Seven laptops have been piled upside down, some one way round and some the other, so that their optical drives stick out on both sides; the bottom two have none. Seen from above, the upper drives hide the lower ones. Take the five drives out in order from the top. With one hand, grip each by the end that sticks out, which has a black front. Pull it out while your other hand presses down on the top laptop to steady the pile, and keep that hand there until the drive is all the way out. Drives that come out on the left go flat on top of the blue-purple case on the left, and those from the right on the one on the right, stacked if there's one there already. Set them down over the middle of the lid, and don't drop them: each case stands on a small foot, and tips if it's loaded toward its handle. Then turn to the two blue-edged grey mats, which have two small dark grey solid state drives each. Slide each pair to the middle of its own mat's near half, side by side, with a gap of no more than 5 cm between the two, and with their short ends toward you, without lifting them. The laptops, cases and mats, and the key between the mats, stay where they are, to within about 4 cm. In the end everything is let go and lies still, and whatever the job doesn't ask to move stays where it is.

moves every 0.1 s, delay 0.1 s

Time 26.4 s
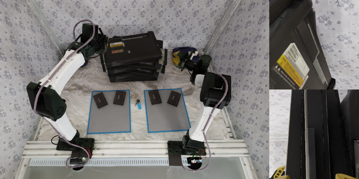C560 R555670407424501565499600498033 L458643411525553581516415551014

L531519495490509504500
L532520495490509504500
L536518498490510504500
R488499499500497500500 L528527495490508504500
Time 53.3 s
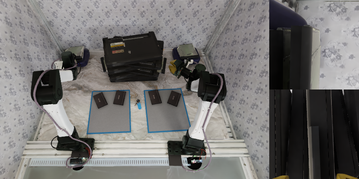C560 R552685403423501564499600497034 L383685423460535585488406533033

L500510487471501487513
L499515482471500488519
L499519479471500488513
L501528472474500490512
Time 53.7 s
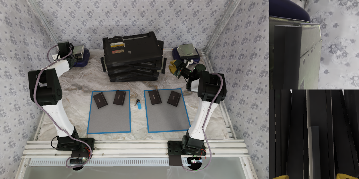C560 R552685403423501564499600497034 L384681426465552578481415549057

L504535467478500492506
L509539455483499494500
L513532447490499497500
L517522441495499498500
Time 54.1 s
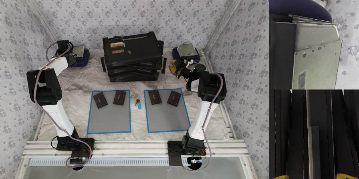C560 R552685403423501564499600497034 L385687420468565569476424560066

L524488460502503499491
L528463481507507500491
L531455492508509500494
L522472490503507500500
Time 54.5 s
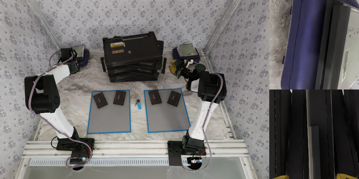C560 R552685403423501564499600497034 L393686410472565571478424561057

L524480487500509500490
L527480486499510500490
L533473485499513500495
L526477484498511500500
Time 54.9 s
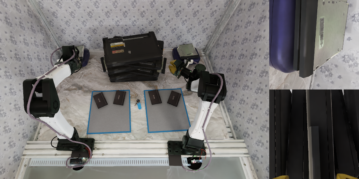C560 R552685403423501564499600497034 L401678411477560576483420558047

L526475485498511500489
L527473486499511500489
L533469485499513500495
L527473485499511500500
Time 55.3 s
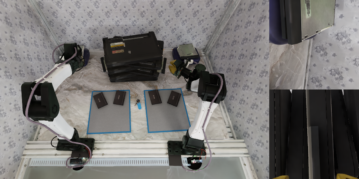C560 R552685403423501564499600497034 L409672410484558580488419557037

L526471485499511500490
L527472485499512500490
L532469484499514500494
L525475485499511500500
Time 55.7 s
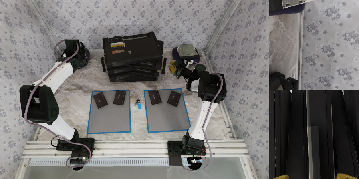C560 R552685403423501564499600497034 L418663410493556583493417555027

L526474484499511501491
L529475484499512501491
L536471484499514501495
L527476485499512501500
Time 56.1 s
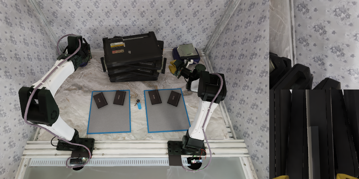C560 R552685403423501564499600497034 L428656410502553585499415553019

L528480486498512501494
L531485486496512502494
L538484487495514502500
L531491488495512502500
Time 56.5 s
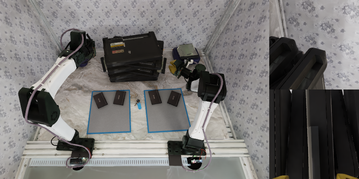C560 R552685403423501564499600497034 L438647410511550586504414550013

L531506491492511503500
L533519493489511505500
L540520496488513505500
L531516493490511505500
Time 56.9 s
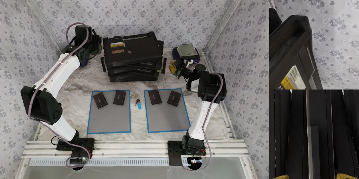C560 R552685403423501564499600497034 L449643410520550584510413549013

L530515493490511505500
L531516493490511505500
L539516496489512505500
L530519493489510505500
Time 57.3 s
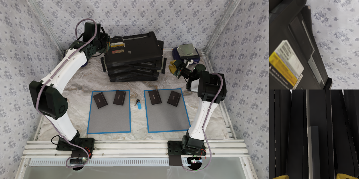C560 R552685403423501564499600497034 L461642412526552581516415550013

R492500499501499500500 L530524492489510505500
R484500498501497500500 L529527492488511506500
R482501498500496500500 L528525494490510506500
R476501497500495500500 L518530492491508505500
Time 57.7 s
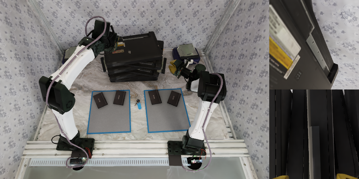C560 R552685403423500564499600498034 L472644414532556576522417551013

R470501496500493500500 L507535488491505505500
R473501496500494500500 L498534489492503504500
R478501497500495500500 L497536490493503504500
R487501498 L495538489492502504500
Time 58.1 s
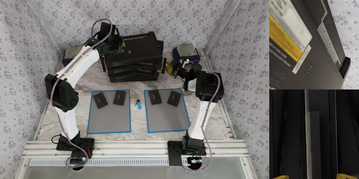C560 R545685402420500559499600498034 L476651413534560572526420554013

R491501498 L495536488491502504500
R493500499 L494529488492502503500
R493500499 L493531487491502504500
R492499499 L492537484488502505500
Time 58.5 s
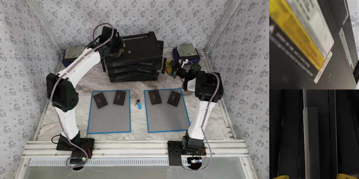C560 R545685402419500559499600498034 L476656413534561572527421555013

R492500499 L491542481486502507500
R493499499 L490546479485502507500
R496499499 L490548478484502508500
L489551478483502508500
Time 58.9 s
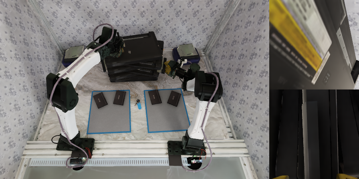C560 R543685402418500558499600498034 L477656413534560572526420554012

L489554477481502509500
L488557477481502509500
L488560475480502510500
L488560475480502510500
R501500500500500500466 L488560475480502510500
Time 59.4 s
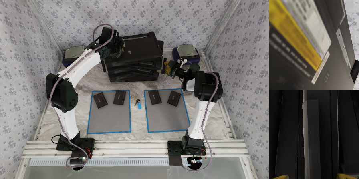C560 R543685402418500558499600498034 L477656413534559573526420554012

R500500500500500500466 L487560476480502510500
R500500500500500500487 L487560476479502510500
R500501500499500500490 L488560476479502510500
R500501500499500500490 L488560475479502510500
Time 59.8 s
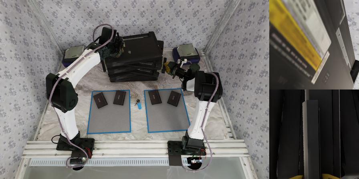C560 R543685402418500558499600499011 L477656413534559573526419553012

R500501500499500500490 L488560475479502510500
L488560475479502510500
L488560475479502510500
L488560475479502510500
L488560475479502510500
L488560476479502510500
L488560476479502510500
L488560475479502510500
L488560475479502510500
R509501498 L488560475479502510500
R518500495 L488560476479502510500
R531500492 L488560475479502510500
R542500488 L488560475479502510500
R541500489 L488560475479502510500
R540500487 L488560476479502510500
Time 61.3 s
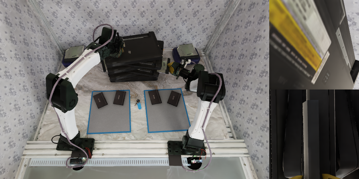C560 R551685400418500558499600499011 L477656413534559573526419553012

R539499486 L488560476479502510500
R535499488 L488560475479502510500
R538499487 L488560475479502510500
R539499487 L488560475479502510500
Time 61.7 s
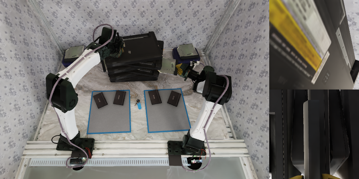C560 R563685397419500559499600499011 L477656413534559573526419553012

R534499489 L488560476479502510500
R535490491499502501490 L488560475479502510500
R533480491499506501490 L488560475479502510500
R530475492499508501490 L488560475479502510500
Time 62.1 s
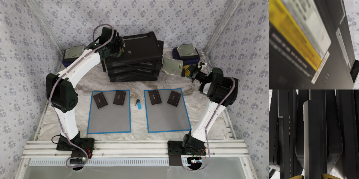C560 R574685395421500561499600498011 L477656413534559573526419553012

R526469499501514500490 L488560476479502510500
R522466505502519499490 L488560476479502510500
R518472513502524499490 L488560475479502510500
R519479520502528499490 L488560475479502510500
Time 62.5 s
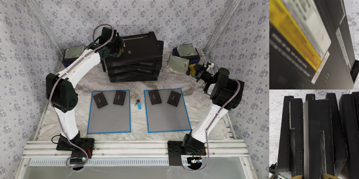C560 R581680395428501569498600496011 L477656413534559573526419553012

R518484524502531499490 L488560475479502510500
R515485526502531499490 L488560475479502510500
R513482524503529498490 L489545478482502509500
R515479521505526497490 L490530480484502508500
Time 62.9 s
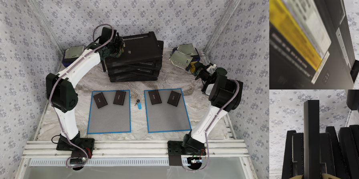C560 R584681401448504585496600493011 L477656413534559573526419553012

R517477518506525496490 L491515482486502507500
R515477512506519496490 L492515483486502506500
R513476511506518496490 L495500488491502504500
R512474511507519496490 L496488491495502502500
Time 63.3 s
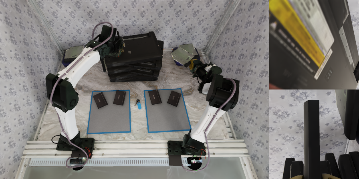C560 R587682407465506594496600492011 L476655412533563570527422557012

R511473513507520496490 L498477494497502501500
R509472509508516496490 L497486494496502502500
R511471510508518496490 L485493491497503501500
R514469513508520496490 L471503488498504500500
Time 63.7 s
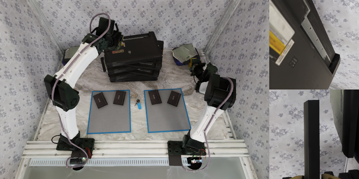C560 R587683410479508597496599491011 L477642413535558574525418552012

R514468513508520496490 L466504487498505500500
R513466515509520496490 L457490486503505497509
R516462516510521496490 L456474486509506494509
R517461518511522496490 L455474482511507494505
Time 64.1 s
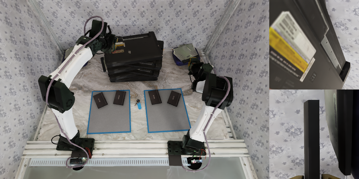C560 R588684414494511599496599489011 L467647412536560572525420554018

R515464513510518496490 L469479485509507495500
R514469509509514497490 L471483487509508495507
R513475506508512498490 L471487486508509495507
R512476506508510498490 L462490483508508495500
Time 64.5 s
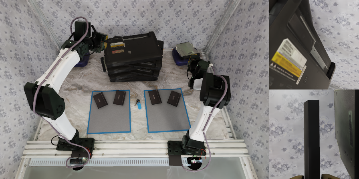C560 R590681417508509599497600491011 L455642410541551576522414546025

R508475506508508498490 L470488484507507496500
R506476507508507498490 L472487484509508495506
R506479508507507498490 L471490483511509494506
R506479508507507498490 L463496482511510493500
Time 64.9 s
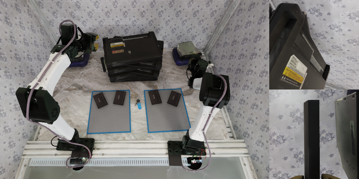C560 R592680418514509599498600491011 L443641409545544578519410539031

R506481507507506498490 L471494485509508495500
R506483507506507498490 L483502487511509495500
R506485507506507498490 L491513488512510495500
R506486508506508498490 L490525488512510494500
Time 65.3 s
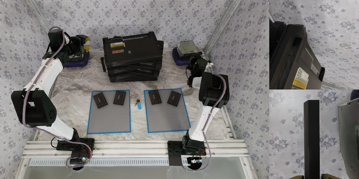C560 R592679419519509598498600492011 L432644408550535580514406532033

R505488507505507498490 L490528493512508494500
R506490507504507497490 L496527497513507495500
R506492506504506497490 L503533500511508495500
R506490506505505497490 L504528500507506495500
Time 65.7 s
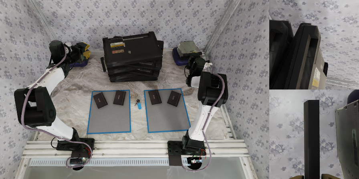C560 R593680421523510597499599490011 L429654408555524580512403521033

R505492505504505497490 L502531499505505495500
R504493505503504497490 L501532499506505495500
R504494506503504497490 L501540500506505495500
R504491506504504498490 L500535498503504496500
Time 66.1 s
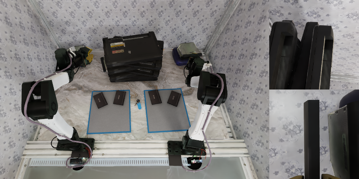C560 R593683421525512596500599487011 L431662409558517579509402515033

R504493505503504498490 L499535497503504496500
R503494505503503497490 L499532497506504495500
R503495505503503497490 L500538497506504495500
R503494505503503497490 L499537495502503496500
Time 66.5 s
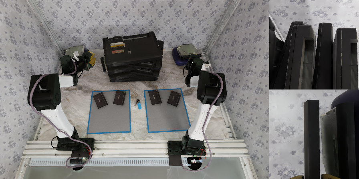C560 R593686421526515595501599484011 L431675412561510579506401509033

R503493505503503497490 L499529494503503496500
R503491505504502497490 L499519494504503497500
R503493505503502498490 L499520494503503497500
R503494505503502498490 L499523494501503497500
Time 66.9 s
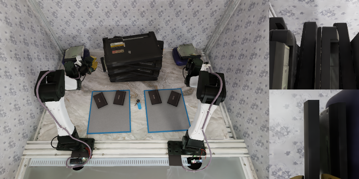C560 R593687421527517595502598482011 L432684413562505578503400504033

R503495505503502498490 L499519494500503498500
R503496504503502498490 L498516494500503498500
R503497504503502498490 L498513495499502498500
R503497503502502499490 L498513496499502498500
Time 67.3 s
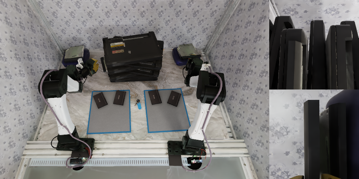C560 R593687421527517595503598482011 L432689413563502577501400502033

R503498503502503499490 L498514496499502498500
R503499503502503499490 L498515497499502498500
R503499503502503499490 L498511497
R503499503502502499490 L497507497
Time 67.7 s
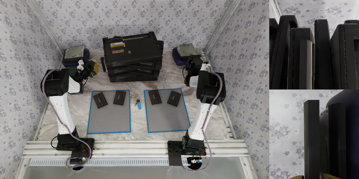C560 R593687422527517595504598481011 L432692412564501577500400501033

R503499503502502499490 L497503497
R503499503502502499490 L497503497
R503498502502502499490 L497505497497502500500
R503498500 L497506497497502500500
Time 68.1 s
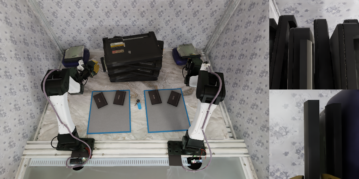C560 R593688422527517595504598482011 L432692412564499577500400499033

R503497500 L497506498497501500500
R502497500 L498506499497501500500
R502497500 L500506499497501500500
R501497500 L500505499497500500500
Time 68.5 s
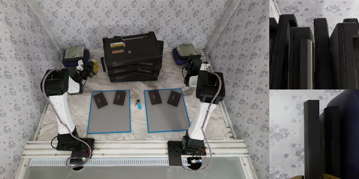C560 R594688422529516594504598482011 L432692412565500576500400500033

R500497500 L500505500
R500497500 L500503500
R500497500
R500497500
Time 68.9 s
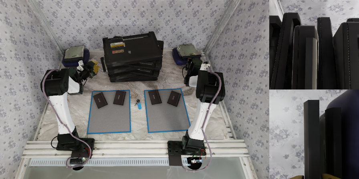C560 R594688422529516594504598482011 L432693412565501576500400502033

R500497500
R500497500
R500498500
R499498500
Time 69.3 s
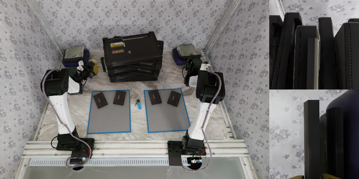C560 R594688422529516594504598482011 L432694412565502576500400502033

R500498500
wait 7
R499499501495500502514
R499499501489500504508
R499499501482500506514
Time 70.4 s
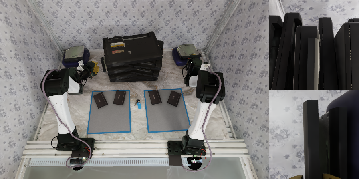C560 R594689422529517594504598481016 L432694412565502576500400502033

R499493500479500507506
R499492498476500508514
R498495496475500509511
R498498495474500510518
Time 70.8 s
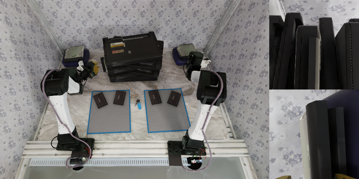C560 R594687425528534590501593464033 L432694412565502576500400503033

R497501492473501511513
R496503489473501511518
R496508486473501511513
R495519478477501510513
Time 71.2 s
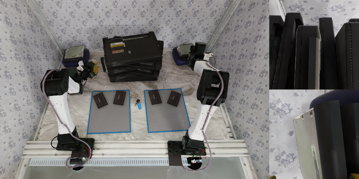C560 R594683428525551582497585448056 L432694412565502576500400503033

R494531471480502508507
R491537458485502507500
R488530449491502505500
R486515445497502503500
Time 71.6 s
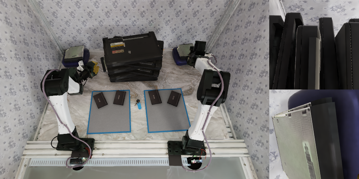C560 R592690421523564573494576435066 L432694412565502576500400503033

R482476466506499502489
R479448486512497502489
R472438498513494503493
R474455496508495503500
